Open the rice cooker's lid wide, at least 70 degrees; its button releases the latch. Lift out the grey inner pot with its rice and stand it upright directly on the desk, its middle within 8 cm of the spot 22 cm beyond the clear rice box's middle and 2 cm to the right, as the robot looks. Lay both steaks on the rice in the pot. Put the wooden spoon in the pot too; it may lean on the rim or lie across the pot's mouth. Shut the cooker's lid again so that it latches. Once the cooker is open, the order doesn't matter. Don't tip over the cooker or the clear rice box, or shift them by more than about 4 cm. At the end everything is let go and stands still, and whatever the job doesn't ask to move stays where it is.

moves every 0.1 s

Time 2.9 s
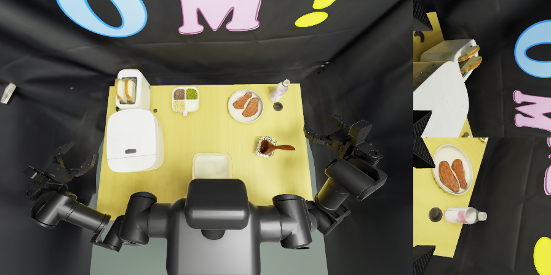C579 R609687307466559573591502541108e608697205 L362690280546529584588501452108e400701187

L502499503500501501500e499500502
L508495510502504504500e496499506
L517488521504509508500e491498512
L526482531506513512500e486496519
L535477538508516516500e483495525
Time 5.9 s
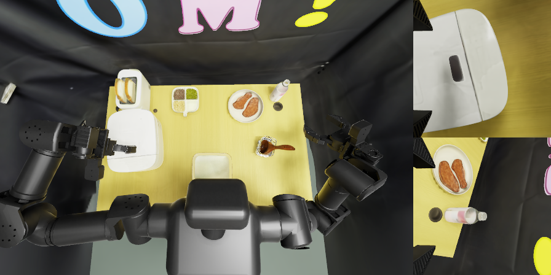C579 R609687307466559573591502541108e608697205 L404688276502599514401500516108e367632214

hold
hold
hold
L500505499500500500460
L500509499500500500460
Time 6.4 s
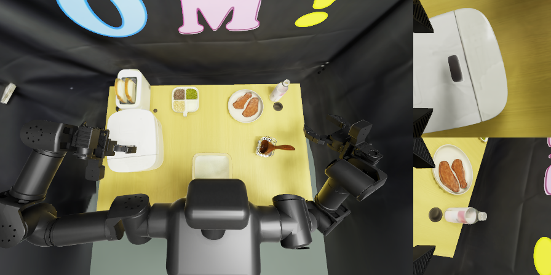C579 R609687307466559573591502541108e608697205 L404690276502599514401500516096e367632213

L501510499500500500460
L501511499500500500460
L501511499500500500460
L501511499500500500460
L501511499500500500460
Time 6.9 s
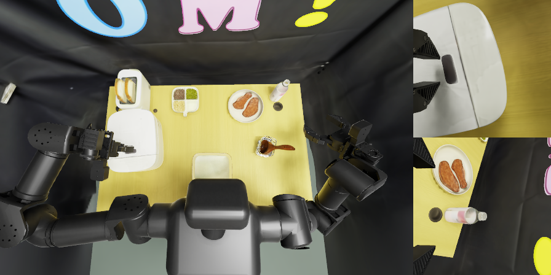C579 R609687307466559573591502541108e608697205 L404695275502599514401500517029e367632213

L501511498500500500466
L501510499500500500479
L501509499500500500493
L501507500
L501506500
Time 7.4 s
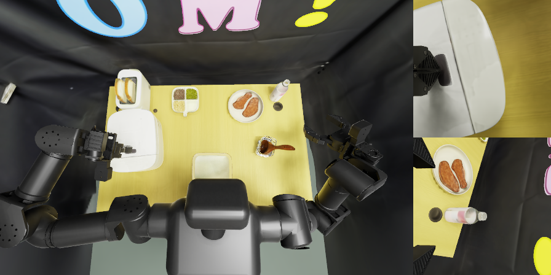C579 R609687307466559573591502541108e608697205 L404700275502599514401500516000e367633212

L501505500
L501505500
L500505500
L500505500
L500505500
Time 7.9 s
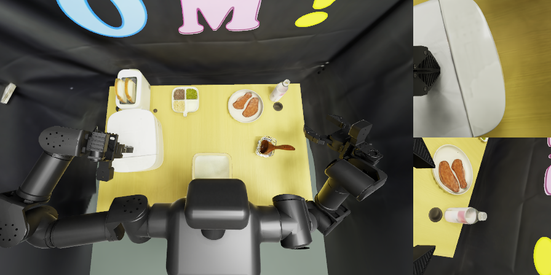C579 R609687307466559573591502541108e608697205 L405703275502599514401500517000e367633212

L500506500
L500500499
L500495498
L500491496
L500491495
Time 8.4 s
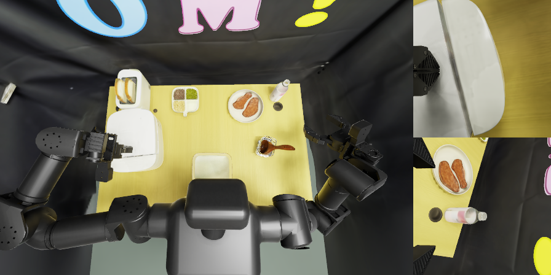C579 R609687307466559573591502541108e608697205 L405700274502599514401500516000e367632211

L500493492
L501494489e502487490
L501495488e503486489
L501497487
L501499490
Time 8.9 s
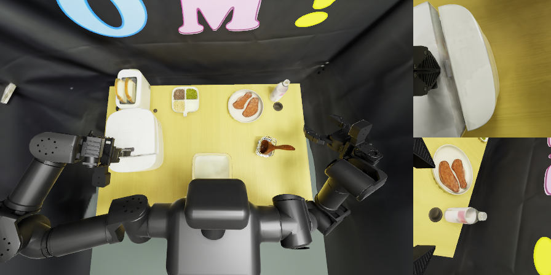C579 R609687307466559573591502541108e608697205 L405696270502599515401499516000e368626206

L502499491
L502499491
L501498492
L501496491500500500530
L501495489500500500530
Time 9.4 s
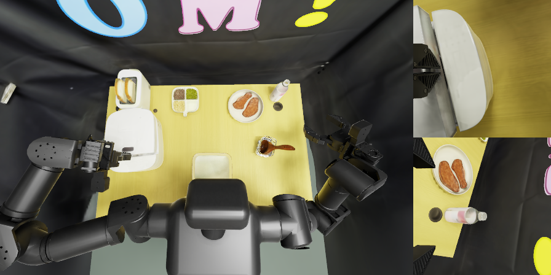C579 R609687307466559573591502541108e608697205 L405695266502599514401500516013e369624202

L501494489500501500524
L501493490500501500509
L501494491
L501494491
L500496495
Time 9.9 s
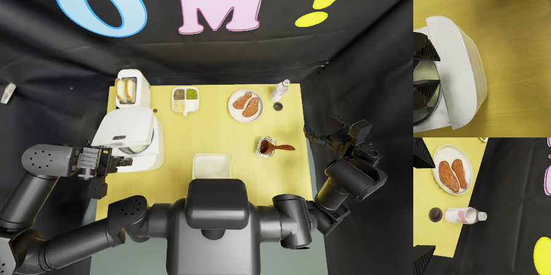C579 R609687307466559573591502541108e608697205 L406692261502599514401500517029e371621197

hold
hold
hold
hold
hold
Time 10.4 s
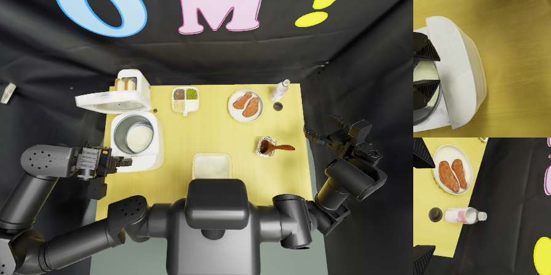C579 R609687307466559573591502541108e608697205 L406692261502599514401500517029e371620197

L499501503500496499500e500499502
L495503512498488498500e500496507
L488506523496477497500e500492515
L478511530494468499500e501490521
L468517531492464501500e501490525
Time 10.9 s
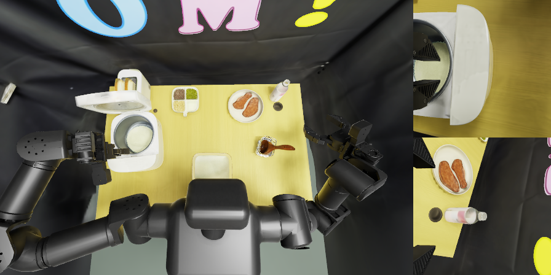C579 R609687307466559573591502541108e608697205 L399694271501600509402503479029e371618203

L462521527491463502500e501493527
L460522520491466503500e501496525
L464520513492473504500e501498521
L476514506494483504500e500499514
L491507501497493502500e500500506
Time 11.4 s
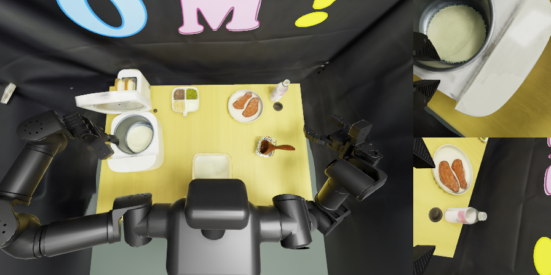C579 R609687307466559573591502541108e608697205 L384702279495600496422493438029e372616212

L499502500
hold
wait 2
R498500502e500500501
R490500509501497500500e501500505
R479499518502493499500e501500511
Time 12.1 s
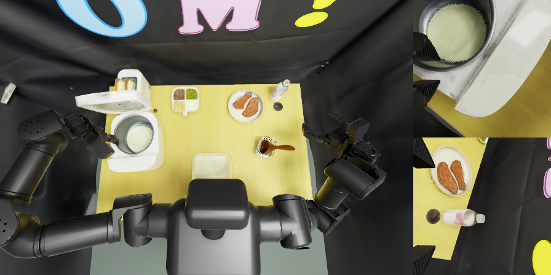C579 R607687309465558573591502542108e608697206 L384703279494600495423493437029e371616213

R469497525503490499500e502500517
R457495531504488499500e502499522
R447493535506486499500e502498526
R437491537507484499500e502497529
R429488535507483500500e503494532
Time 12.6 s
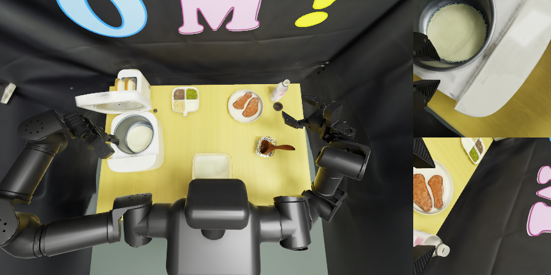C579 R580684326448552568577495563108e609696218 L384703279494600495423493437029e371616213

R421485531507482501500e503492534
R416484526508483501500e502490535
R414483519507484502500e502488534
R414484510505484503500e503485534
R418486504504486504500e503483532
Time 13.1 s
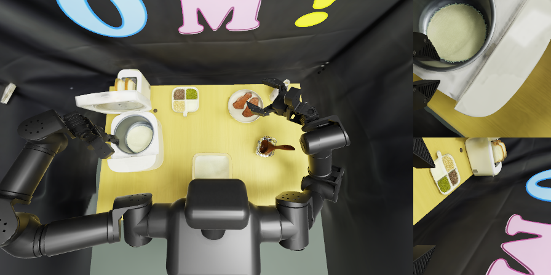C579 R536676336428541556557490582108e610690235 L384703279494600495423493437029e371616213

R423490499502489504500e502482529
R432494495500491504500e502481528
R441498492498493504500e503480525
R451504492495496503500e503480522
R461508492494499502500e503480520
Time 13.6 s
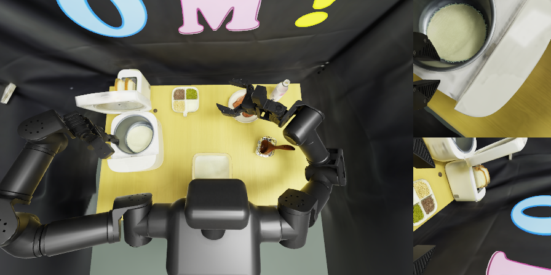C579 R505674333419537545548497588108e611681248 L384703279494600495423493437029e371616213

R470510494493501502500e503481516
R479514496492502501500e503482513
R487516499492503499500e503484511
R492515500493504499500e502486509
R496512501494504499500e502489506
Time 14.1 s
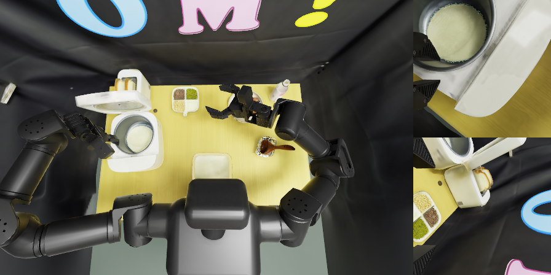C579 R496681331421542544552510585108e612673254 L384703279494600495423493437029e371616213

R499511501495503499500e502492504
R501506502498502499500e502495502
R501503501e501498500
hold
hold
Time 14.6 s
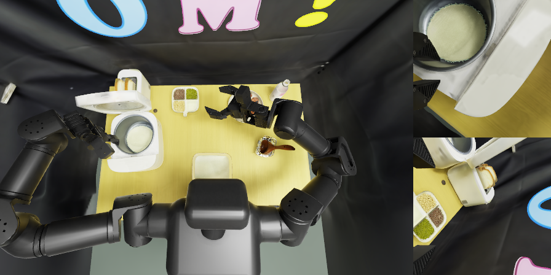C579 R496683331422544545555512583108e611672255 L384703279494600495423493437029e371616213

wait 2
R493498501499501502500e497501503
R475493501497501506500e488505511
R451489499495501511500e474508522
R430487496491502513500e462508531
R418492489487502512500e451504538
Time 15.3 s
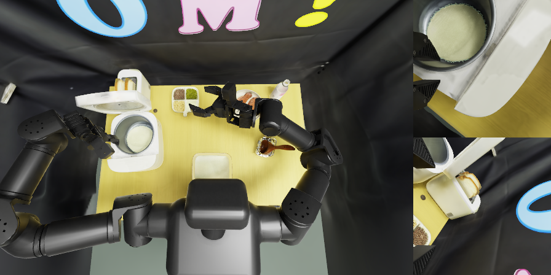C579 R474679331418536545555530578108e600673264 L384703279494600495423493437029e371616213

R412499482486503509500e443498539
R414512475484504503500e438492537
R422524468484503496500e436486533
R437532467487504491500e440482526
R453534470490504489500e448481519
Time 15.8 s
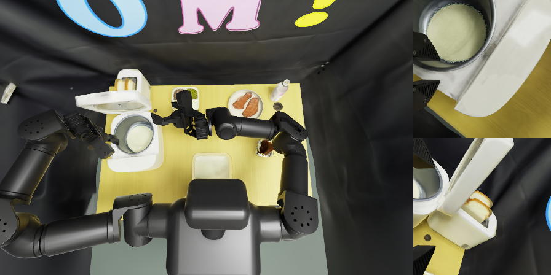C579 R440687320422547542562548562108e573670279 L384703279494600495423493437029e371616213

R469531476494503489500e460484512
R484519487498503492500e476489506
R494508494499501497500e490495502
R498501499
hold
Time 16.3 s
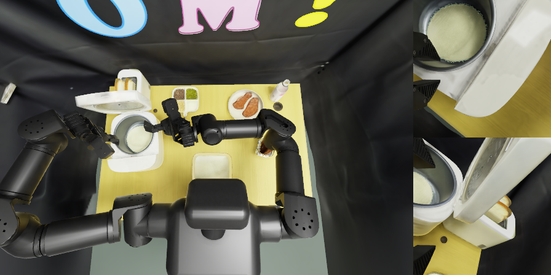C579 R432695313430558541570544557108e562665283 L384703279494600495423493437029e371616213

hold
hold
hold
R496502500500500500460 L499504500500500500494
R492504500500500500460 L499508501500500500494
R489505500500500500460 L499511501500500500495
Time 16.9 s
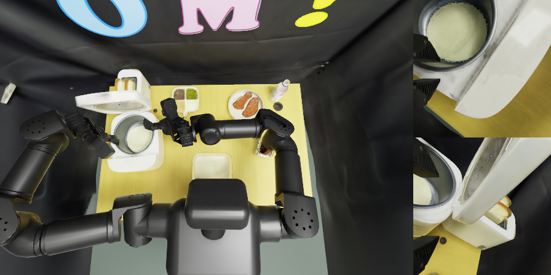C579 R430696313430558542570544557080e560665283 L383705279494600496423493437025e371617213

R488506500500500500460 L500512501
R488507500500500500466 L500512501
R488507499500499500476 L500512500
R488507499500500500488 L500512500
R489507499 L500511499
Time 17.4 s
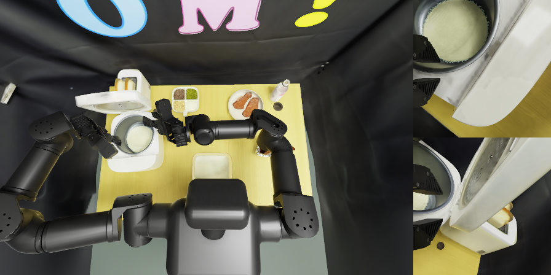C579 R424699314430558542570544557038e555666282 L383711280494600496423493437024e370620214

R489509499e490497501 L500510499
R490509500e491496501 L501509499
R493510500 L501508499
R494511499 L501507499
R497512499 L501505500
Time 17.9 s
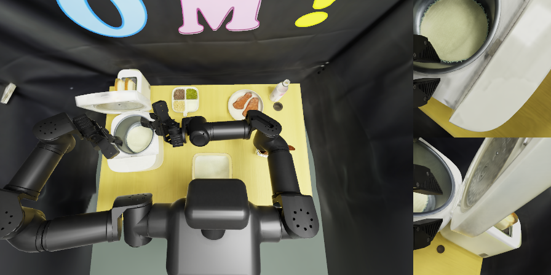C579 R420704314430558542570544556038e551666282 L383713280494600496423493437024e370621215

R499512498 L501505500
R500511499 L501505499500500499492
R500511499 L501504498500500499492
R500507499 L501504498500500499490
R500503499 L502504498500500499493
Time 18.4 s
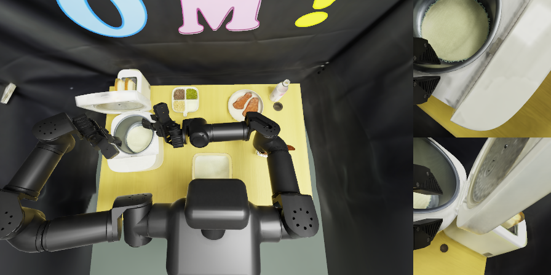C579 R420708314430558542570544556038e551668281 L382713280493600496423492437017e370621215

L502504499500500499491
L503504498500500499493
L503504498499500499487
L502504498499500499488
L501501498499500499489
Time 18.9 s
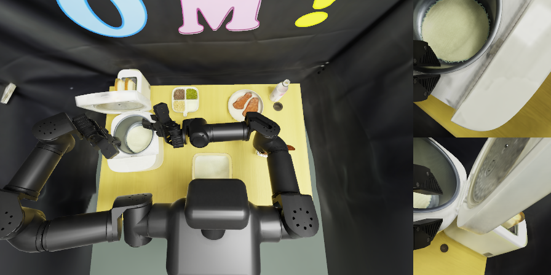C579 R420708314430558542570544556038e551668281 L382713280494600496423493437013e370621215

L500498499499500499489
L499496499
L497495501
L495493502
L495492502
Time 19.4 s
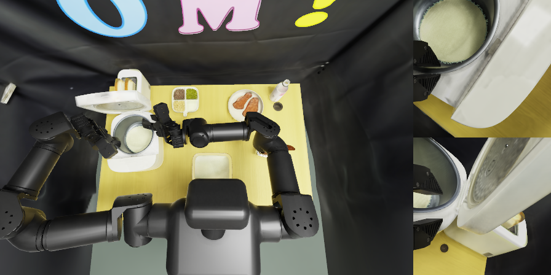C579 R420708314430558542570544556038e551668281 L383712280496600495422493437012e370621215

L495491502
L495489502
L494487502
L493486502
L492486502
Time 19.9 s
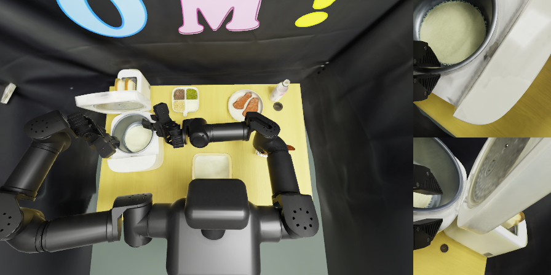C579 R420708314430558542570544556038e551668281 L383709280497600495422494437012e370620215

L492486502
L492486502
L493486502
Re500495502 L493486502
Re500495502 L493486502
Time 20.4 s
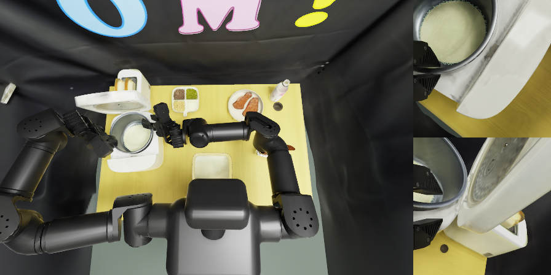C579 R420708314430558542570544556038e551667281 L383704280497600495422494437011e371618214

R499501499500499500488 L493490502
R498502498500499500488 L493493501
R498503498500500500465 L493495501
R498504498500500500471 L493495501
R499504499500500499482 L493496501
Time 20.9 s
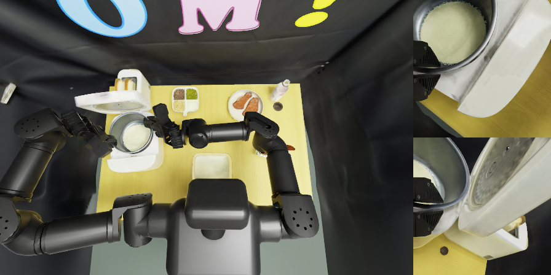C579 R419708313429557541569544557012e550667281 L383702280497600495422495437011e371617214

R501503500500500499489 L492496501
R501497500500500500489 L493496501502500502490
R502491501500500500489 L494496501502500501490
R502486503 L495496502502499500490
R502483505 L496496502
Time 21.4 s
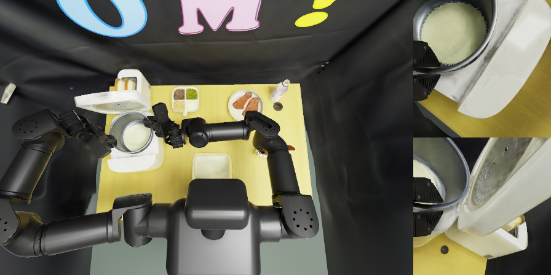C579 R420706313430559541570544557013e550666282 L384702280498600497422497438011e371617213

R501480505 L496497502502499500490
R501478506 L497498502503499500490
R500482505 L499497502503499499520
R500485505 L500497502502499499520
R500488505 L500503501502500498516
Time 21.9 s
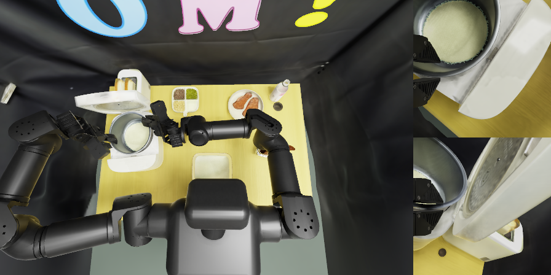C579 R419702312429559540569544558011e550664283 L383701281500600500423500437026e371616211

R502490507 L500510500502500498507
R502490509 L500513499
R502490509 L502513499
R502491510 L502513499501500498500
R502491510 L502513499
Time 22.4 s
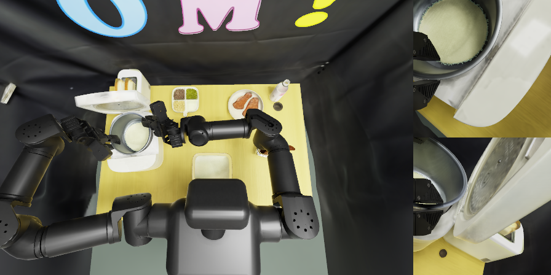C579 R419702312429559539569544558010e550663283 L383708281502600502423503437030e371618211

R502491510e501491503 L500508498
R502491510e501490503 L501507499501500499500
R502491510 L501508500
R502491510 L501508499
R502491510 L502504500
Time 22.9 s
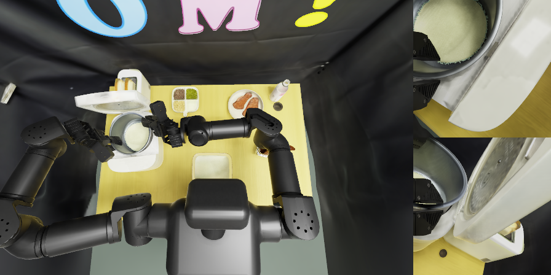C579 R419702312429559539569544558010e550662283 L383712280503600503423504436030e370619211

R502491510
R502491510 L501500500501501499470
R502491510 L501500500501501499470
R502491510 L502499501501500499480
R502491509 L504499502501500499486
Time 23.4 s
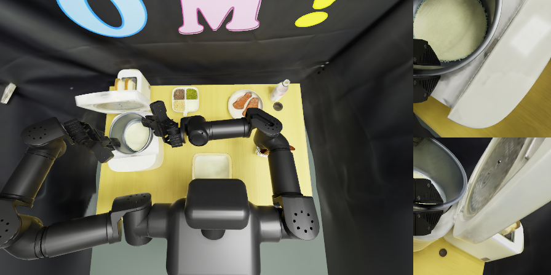C579 R420701312429559539569544558010e550662283 L383712280503600503423504437015e370619210

R502490509 L503496502501500499486
R501490507 L503494501500500499486
R501490506 L502492501
R500490505 L501493501
R500491504 L501494501
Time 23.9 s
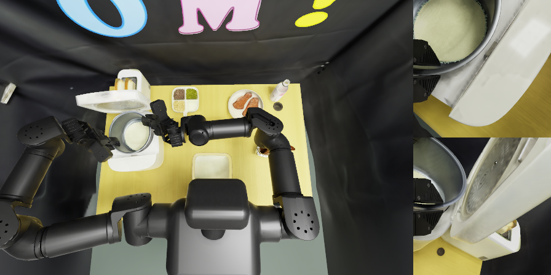C579 R420700313430558540569544557011e551661284 L383709280504600503423505437014e370619210

R500492503 L501495500
R500493503 L501495500
R499493502 L500495500
R499494502 L500495500
R499494501 L500495500
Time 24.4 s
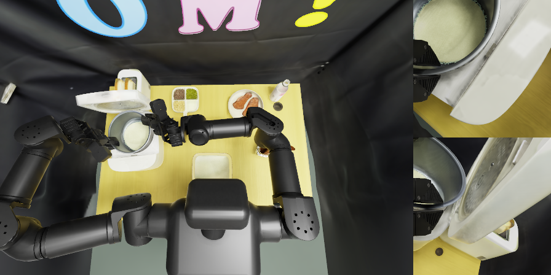C579 R420698313430558541569544557011e551660284 L384707280504600503423505437014e371618210

R499495501 L500496500
R499495500 L500496500
R499495500e499493502 L500496500
R499495500e499493502 L499495500
R499496499 L499495500
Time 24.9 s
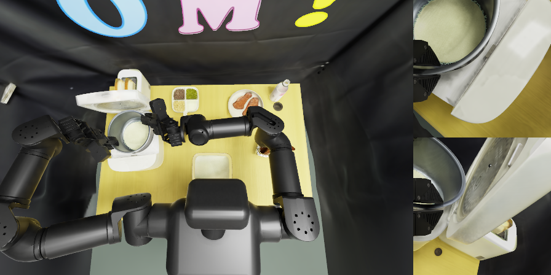C579 R420697314430558541570544557011e551659284 L384706280504600503423505437013e371617210

R499497499 L499495500
R499497499 L499495500
R499498498 L499495500
R499499498 L499496500
R499499498 L499497500
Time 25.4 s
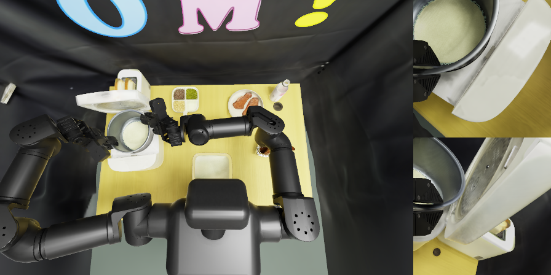C579 R420696314430557542570544557011e551658284 L384704280504600503423505437013e371616209

R499500497 L499498500
R499500497 L499498500
R499500498 L499498500
R499501498 L499499500
R500501498
R500501498
R500501498
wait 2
R500496499 L499494500
R500490498 L499488500
R500490500 L500489502
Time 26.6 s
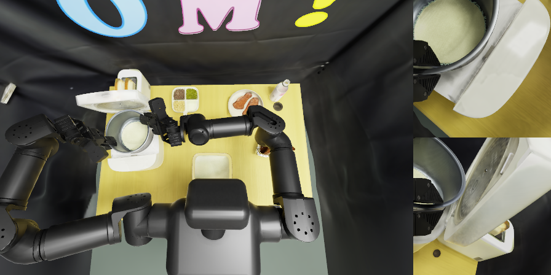C579 R420694313429557541569544557011e551657285 L384701280504600503422505437013e372615209

R500490499 L500489501
R500489497 L500487498
R500490497 L500488499
R500490497 L500489498
R500490495 L500487496
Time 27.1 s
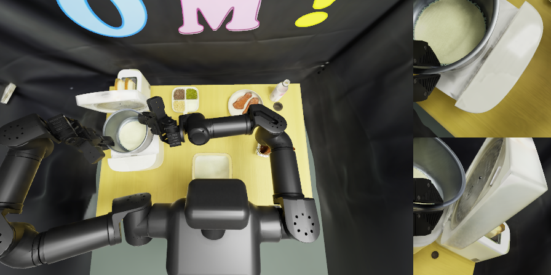C579 R420689312429557541569544557011e551655285 L384696278504600503423505437012e373612207

R500491495 L500489497
R501491495 L501490497
R501489495e500489502 L501488496
R501491495e500489502 L501489496
R504492496 L504491498
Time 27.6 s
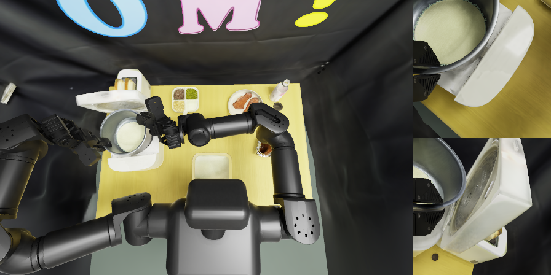C579 R421684310429557541569544557011e551652286 L384690276504600503423505437012e375609205

R508492497 L508490498
R506494498 L506492500
R508497500500501500490 L508496501501501500490
R512499500 L511499502
R515499501500502500490 L514499503
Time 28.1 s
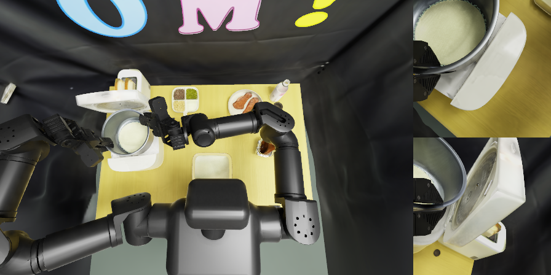C579 R425682309430558542570544556011e555651286 L389688276504600503422505438012e376607204

R515500501 L515499503
R514500500 L514500502500501500490
R513500500 L513500502
R513500500e512496500 L513500502
R514500500500501500490e513496500 L514500502500501499490
